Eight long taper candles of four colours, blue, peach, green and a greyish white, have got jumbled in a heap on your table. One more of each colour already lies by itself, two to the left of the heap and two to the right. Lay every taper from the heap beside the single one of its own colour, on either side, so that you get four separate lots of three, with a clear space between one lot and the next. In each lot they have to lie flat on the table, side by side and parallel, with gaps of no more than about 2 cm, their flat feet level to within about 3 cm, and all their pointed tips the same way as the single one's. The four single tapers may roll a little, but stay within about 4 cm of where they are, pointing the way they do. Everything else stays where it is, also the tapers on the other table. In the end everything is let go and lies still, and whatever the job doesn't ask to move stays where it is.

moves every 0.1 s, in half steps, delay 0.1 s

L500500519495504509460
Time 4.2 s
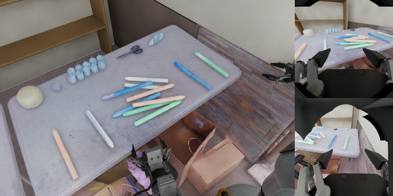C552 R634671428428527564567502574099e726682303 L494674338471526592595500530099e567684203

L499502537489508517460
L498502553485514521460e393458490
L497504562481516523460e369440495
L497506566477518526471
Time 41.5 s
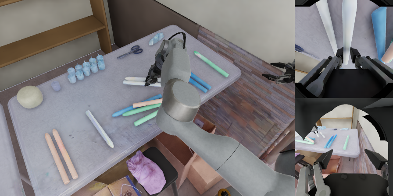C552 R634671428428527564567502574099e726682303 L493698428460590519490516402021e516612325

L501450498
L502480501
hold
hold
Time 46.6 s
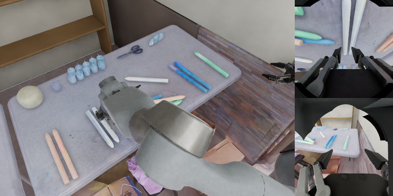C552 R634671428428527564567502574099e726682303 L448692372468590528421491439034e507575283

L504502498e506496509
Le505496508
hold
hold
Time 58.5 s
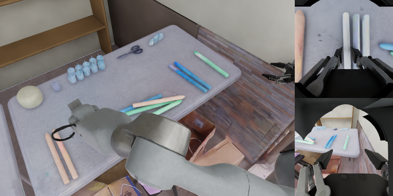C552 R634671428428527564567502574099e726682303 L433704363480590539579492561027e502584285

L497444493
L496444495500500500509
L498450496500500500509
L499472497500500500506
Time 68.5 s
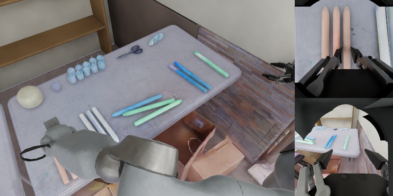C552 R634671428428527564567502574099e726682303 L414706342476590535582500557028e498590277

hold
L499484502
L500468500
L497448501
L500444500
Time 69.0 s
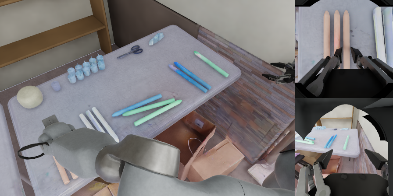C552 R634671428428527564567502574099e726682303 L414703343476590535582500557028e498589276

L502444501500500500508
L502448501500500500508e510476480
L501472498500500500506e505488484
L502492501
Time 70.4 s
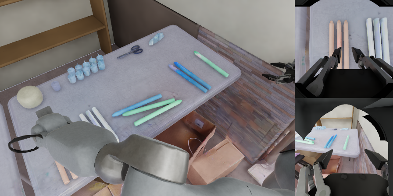C552 R634671428428527564567502574099e726682303 L414691343475590535583501555035e500583274

L534484575496532507500e507496535
L546482589493538507500e509498543
L560480601490546508500e512498550
L572482608488554509500e513498555
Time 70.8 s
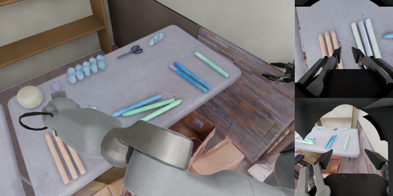C552 R634671428428527564567502574099e726682303 L420688355479591536592507538035e501582279

L585488609485558509500e516500562
L597494605483560508500e518502565
L608500599479562508500e522506568
L612504588476562509500e525510570
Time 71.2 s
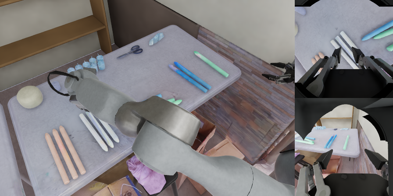C552 R634671428428527564567502574099e726682303 L440686378488594531598516490035e505582292

L614508578474562508500e527510571
L609510563471560508500e530514570
L602510551470556510500e530516566
L593508543470550510500e532518562
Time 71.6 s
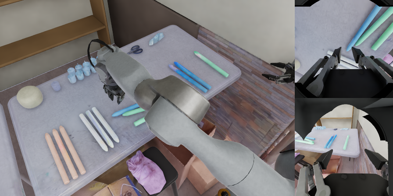C552 R634671428428527564567502574099e726682303 L462688391491599514582515445035e511584306

L582508534470546510500e533520558
L572506528473542509500e530520551
L562502522478536510500e528516543
L551500517479528511500e525514536
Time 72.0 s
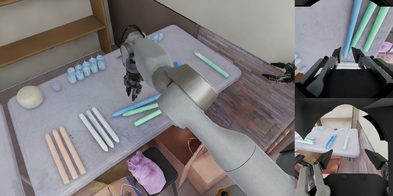C552 R634671428428527564567502574099e726682303 L478689397485599497559506420035e517588317

L539500512483522508500e522514530
L530500512488516504500e517512522
L515498507493508503500e509506512
L509500505e504502505
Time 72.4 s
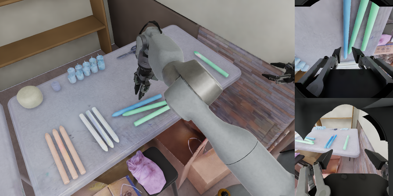C552 R634671428428527564567502574099e726682303 L485689399479597489547500411035e521590323

hold
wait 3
L502526501500500500495
L501550503500500500495
L501564498
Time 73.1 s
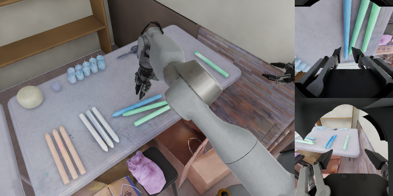C552 R634671428428527564567502574099e726682303 L486692399478597489546500411033e521592324

L498560499
L498548499
L498538499
L497526501
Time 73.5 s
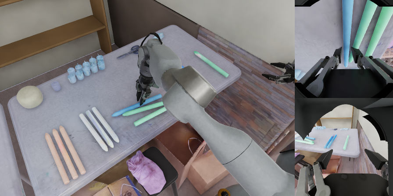C552 R634671428428527564567502574099e726682303 L486703399479597488546499411031e520597325

L497520501
L497510501
L498506499e490512494
L497502501502500501469e490510494
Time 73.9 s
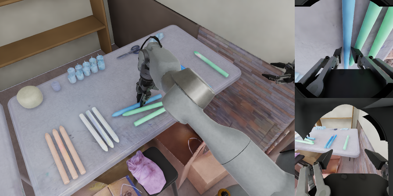C552 R634671428428527564567502574099e726682303 L486706399478597488546500411031e520600326

L503502499501500498469
L503500499500500500480
L503500499500500500480
L502500501500500500480
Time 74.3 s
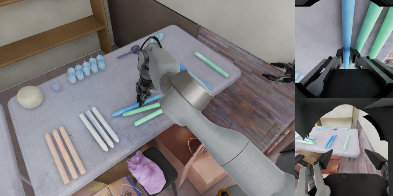C552 R634671428428527564567502574099e726682303 L485706399478597489546500411021e519601325

L500490500
L500480500
L499458502
L499444502
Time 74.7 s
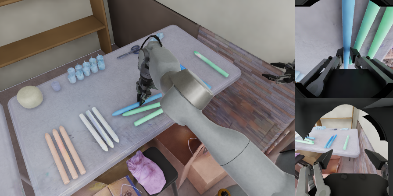C552 R634671428428527564567502574099e726682303 L486705399478597488546500411021e519600325

L498430503
L499422502
L499450502
L498482503
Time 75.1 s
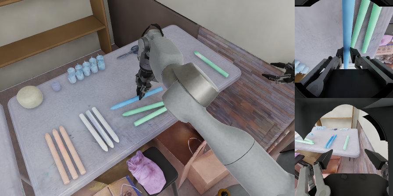C552 R634671428428527564567502574099e726682303 L486691399478597488546500411021e520593323

hold
hold
hold
hold
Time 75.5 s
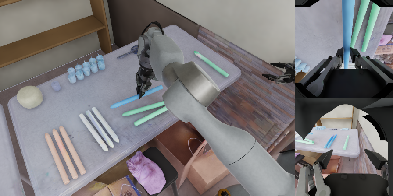C552 R634671428428527564567502574099e726682303 L486690399478597489546500411021e520592323

L502502504500506500490e500502500
L517510522501522503490e499506502
L539518547502544504490e499512506
L574526571503564502490e498518508
L602524589506580501490e498522508
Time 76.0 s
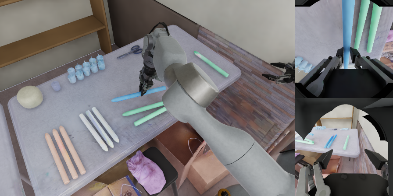C552 R634671428428527564567502574099e726682303 L490692406473596495525502403021e520594323

L633520601510588499490e498524508
L656508598513590498490e498524508
L669496588514588499490e496524507
L669486573515582498490e497524505
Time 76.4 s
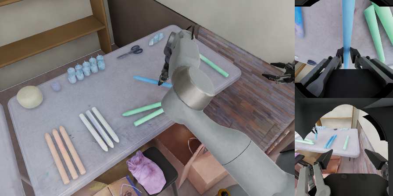C552 R634671428428527564567502574099e726682303 L515694426476595519464510407021e520599325

L655480553513572498490e499522506
L620478534510554499490e500516504
L578486518506532499490e501510503
L532494506503512499490e499504502
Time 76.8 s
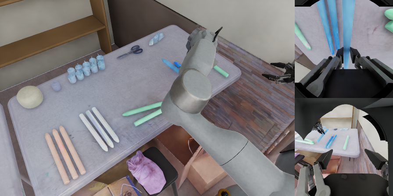C552 R634671428428527564567502574099e726682303 L542690436489593535427516433021e519602326

L509500501
hold
hold
hold
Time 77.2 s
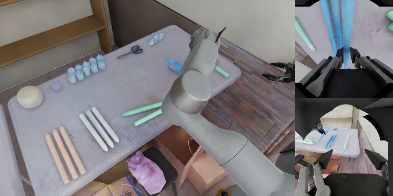C552 R634671428428527564567502574099e726682303 L544690436490593536425517436021e519603326

L502518504
L504538505
L505558503
L503562502
L502550504e499544509
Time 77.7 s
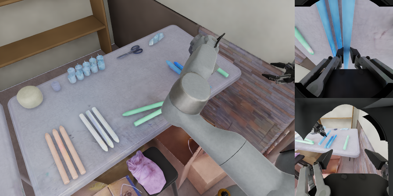C552 R634671428428527564567502574099e726682303 L545698437490593536425517436021e520607328

L500538504e499542506
L501526506
L500520504
L500510504500500500514
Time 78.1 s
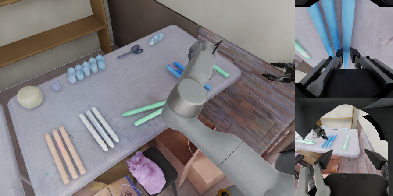C552 R634671428428527564567502574099e726682303 L545705438490593536425517436021e520613329

L499506502500500500507
L500502500500500500505
hold
hold
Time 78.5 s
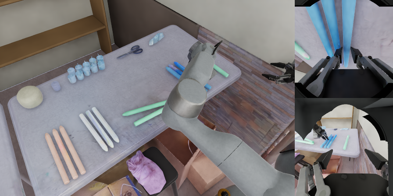C552 R634671428428527564567502574099e726682303 L545706438490593536425517436028e520614329

hold
L497486498
L495470497
L493448496
L494440494e488488485
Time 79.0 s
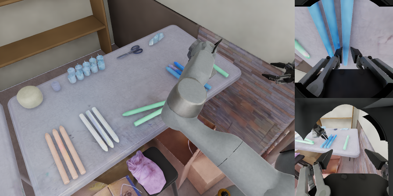C552 R634671428428527564567502574099e726682303 L545704438490593536425517436027e519613329

L496440495500502500509e488490485
L498448496501502498509
L501468498501500498507
L498486499
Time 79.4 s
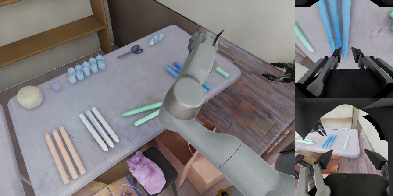C552 R634671428428527564567502574099e726682303 L543692437490593536425517436035e517609326

hold
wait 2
L479496480501500503500
L456494461
L464496471
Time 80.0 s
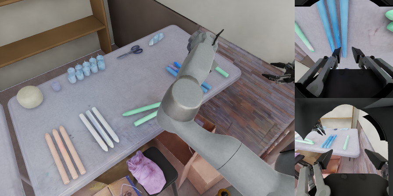C552 R634671428428527564567502574099e726682303 L540691434490593536425517436036e515608323

L471496470503502502500
L464494459505502503500
L444494449
L454494453502500504500
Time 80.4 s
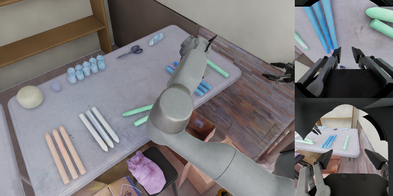C552 R634671428428527564567502574099e726682303 L533690428488592538425517436036e508607315

L452494452504502505500
L449494450504502505500
L472498469
L474496470
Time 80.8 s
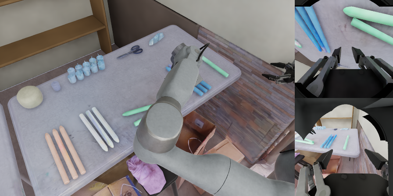C552 R634671428428527564567502574099e726682303 L521689417485590540425517436036e501606302

L460494461503502502500
L439492451504498505500
L472498469
L476496471502502501500
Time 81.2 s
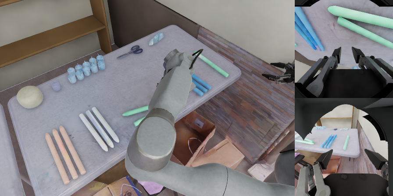C552 R634671428428527564567502574099e726682303 L512688410484589542425516436036e497606293

L460494461503502502500
L442494450504498505500
L472496469
L474496470
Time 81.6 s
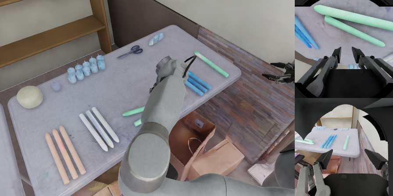C552 R634671428428527564567502574099e726682303 L504687402482588544425516436036e494607282

L460494461503502502500
L440494449504498505500
L471498468
L473496472502502501500
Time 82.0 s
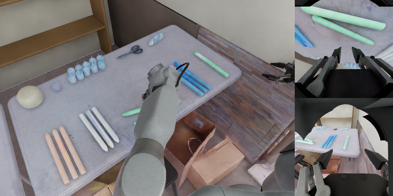C552 R634671428428527564567502574099e726682303 L496686395480587545425516436036e492608272

L459492463503502502500
L442494450504498505500
L471496470
L472496469
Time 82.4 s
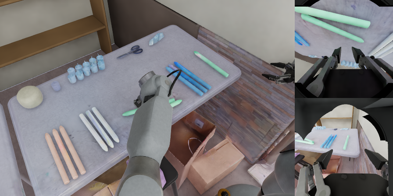C552 R634671428428527564567502574099e726682303 L487685387478585547425516436036e492609262

L460494461503502502500
L441494452
L470498469
L467494473502500504500
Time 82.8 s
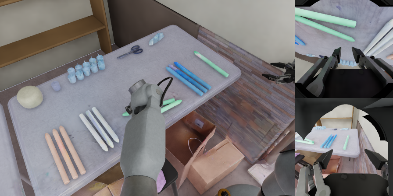C552 R634671428428527564567502574099e726682303 L479684380478585548424516437036e492611253

L456492461504500505500e508498453
L443494448e512500442
L467496470
L464496471503498502500
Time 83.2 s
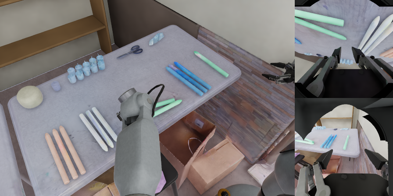C552 R634671428428527564567502574099e726682303 L471683372476583550424516437036e494611244

L456494461504500505500
L443494448
L468494471
L462494470503498502500
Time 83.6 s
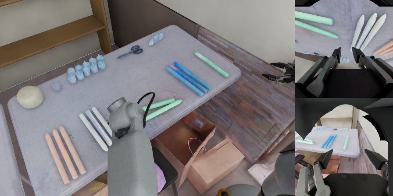C552 R634671428428527564567502574099e726682303 L463682365474582551424515437036e496614236

L453494462505500503500e514502462
L445494452505498503500e516504458
L462494470
L471496475
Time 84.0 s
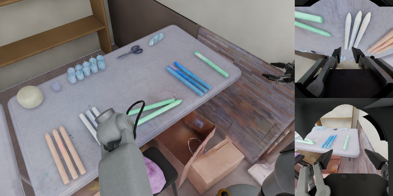C552 R634671428428527564567502574099e726682303 L455681358472580554424516438036e498615230

L473496476501500503500
L469496474
L477496481
L479496485
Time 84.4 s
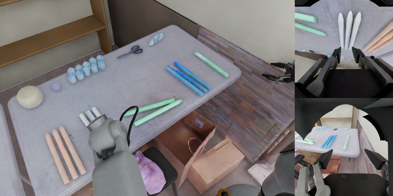C552 R634671428428527564567502574099e726682303 L450681353472579554423515438036e499617226

L482496487502498501500
L486496489
L486496492
L485494491
